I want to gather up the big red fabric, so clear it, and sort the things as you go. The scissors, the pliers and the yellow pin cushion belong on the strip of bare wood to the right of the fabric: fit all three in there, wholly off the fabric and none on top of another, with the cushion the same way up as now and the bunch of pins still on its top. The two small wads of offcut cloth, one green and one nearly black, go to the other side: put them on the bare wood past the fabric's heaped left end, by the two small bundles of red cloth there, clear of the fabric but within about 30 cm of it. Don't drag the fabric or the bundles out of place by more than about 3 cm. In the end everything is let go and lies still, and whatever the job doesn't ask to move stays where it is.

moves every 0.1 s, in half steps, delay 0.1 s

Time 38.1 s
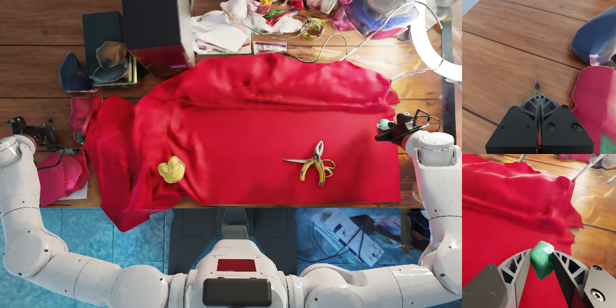C589 R634766282488589544597500526030e625672186 L329767281482587546593500537000e383679191

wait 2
L500488500500500500540
L500478500500500500540
L498468502500500502540
L498466502500500502540
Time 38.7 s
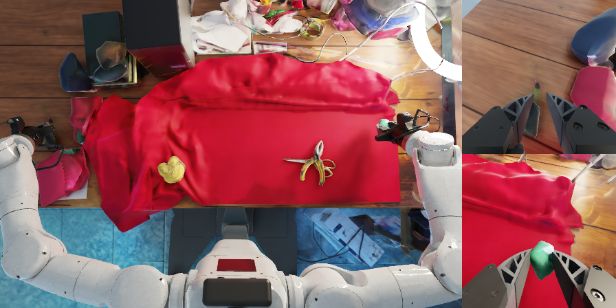C589 R634766282488589544597500526030e625672186 L329765281482587545593500537039e382678190

L498466504502500500540
L498468502502500500529
L498468502500500500513
L498466502
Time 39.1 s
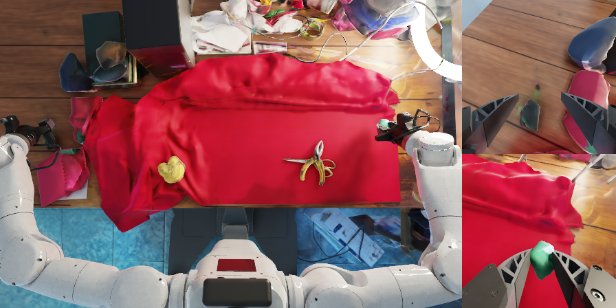C589 R634766282488589544597500526030e625672186 L329759281482587545593500537088e382676188

L498466504
L498466502
L498468502
L498466502
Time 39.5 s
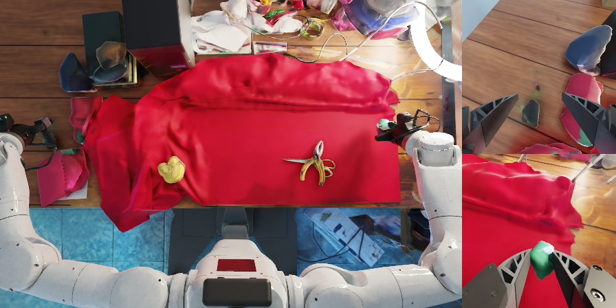C589 R634766282488589544597500526030e625672186 L329753281482588545593500537089e381675186

L500478502
L498490502
hold
hold
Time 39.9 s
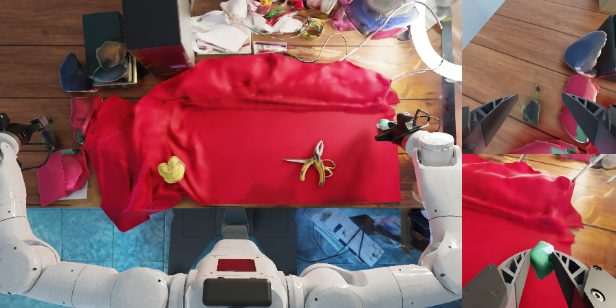C589 R634766282488589544597500526030e625672186 L329750281482587545593500537089e381674186

L498512496e500502502
L494544483494506499500e503510512
L491582461486510498500e506518521
L487600443482512498500e509524525
L491592441481514496500e509524523
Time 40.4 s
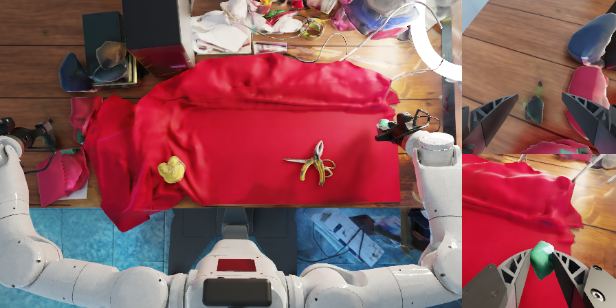C589 R634766282488589544597500526030e625672186 L327760277485590542595501532089e382676188

L493562453486510498500e506518517
L498528478494504501500e503508506
L499508494
hold
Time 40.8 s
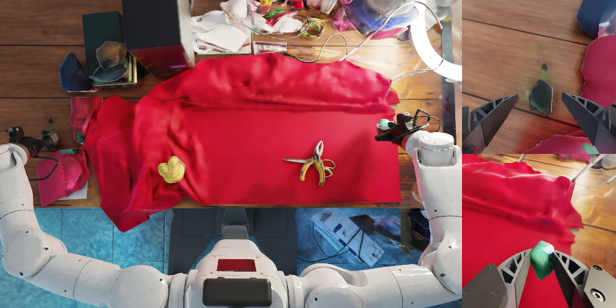C589 R634766282488589544597500526030e625672186 L326770270488593536596502527089e383679191

hold
hold
L501506506504502500495
L503512512506506499495
L505518511506508497490
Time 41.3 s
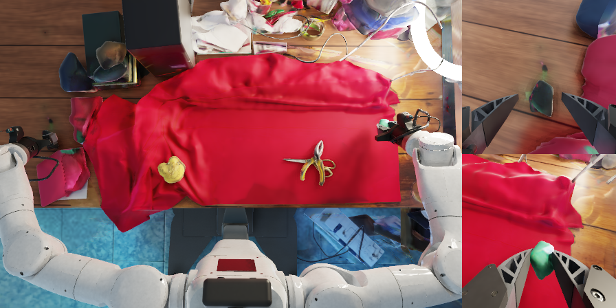C589 R634766282488589544597500526030e625672186 L326771271488592538597502525086e383680191

L503514508504506498490
L500514502502504500492
L500514504502504502500
L502514502502504500500
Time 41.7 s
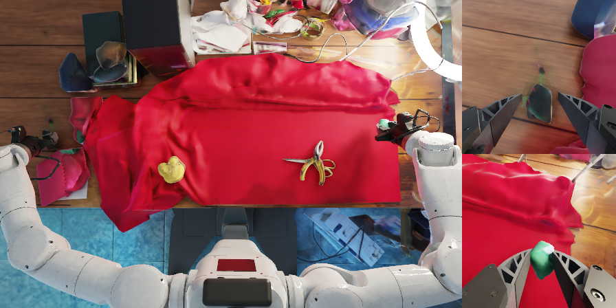C589 R634766282488589544597500526030e625672186 L326773272491590542598500521075e384682193

L504512504
L502510502
L502510504
L502510502500502500500
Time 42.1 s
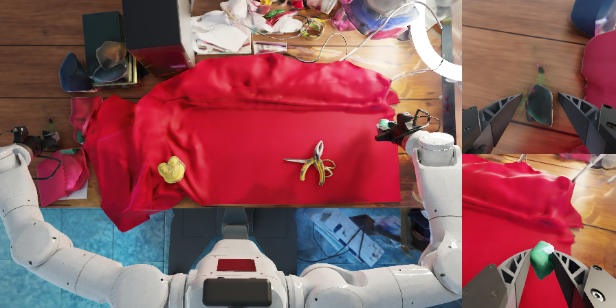C589 R634766282488589544597500526030e625672186 L327775273491590542598500520074e384683194

L502510502
L502508500
L502508500
L502508500
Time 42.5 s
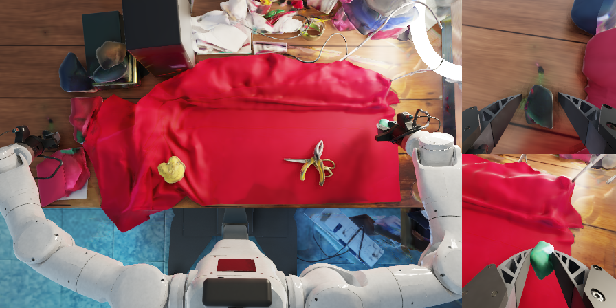C589 R634766282488589544597500526030e625672186 L327776273492590543598500519074e385684195

L502506500
L502506500
L502506502
L502508502
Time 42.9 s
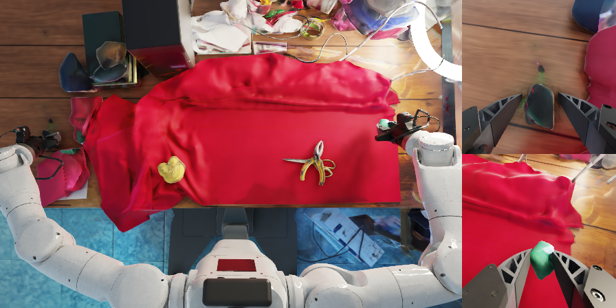C589 R634766282488589544597500526030e625672186 L327777273491590542598500519074e385685196

L502506502
L502506500
L502506500
L502506502
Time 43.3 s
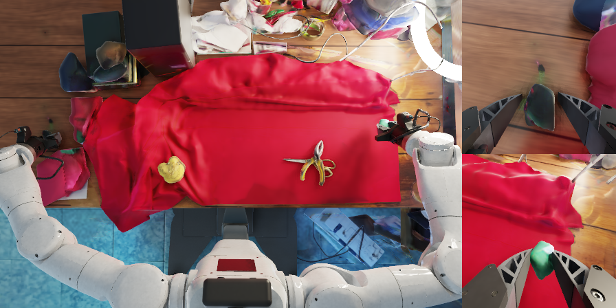C589 R634766282488589544597500526030e625672186 L326779273491590542598500519074e386686197

L502506502
L504508502
L504506500
hold
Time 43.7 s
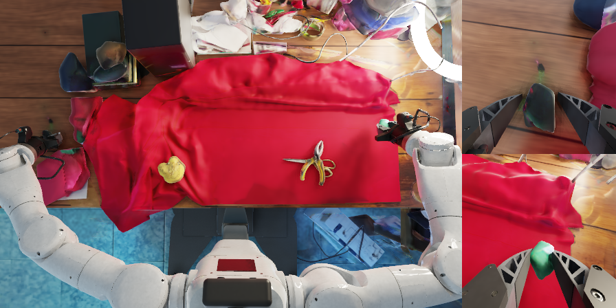C589 R634766282488589544597500526030e625672186 L327780273492590542598500519074e386686197

hold
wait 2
L500500500502500500495
L500500500502500500495
L498500500500500500495
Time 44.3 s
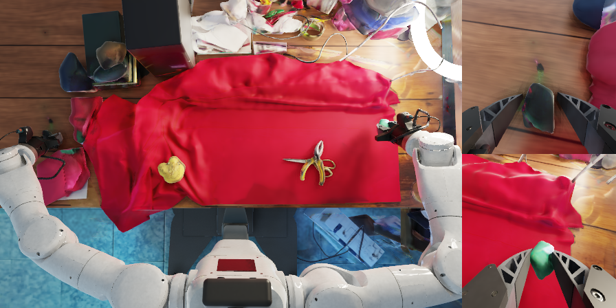C589 R634766282488589544597500526030e625672186 L327780273492590543598500519071e386686197

L500500502500500500495
L502500502500500500495
L500500500500500500495
L498498500500500500495
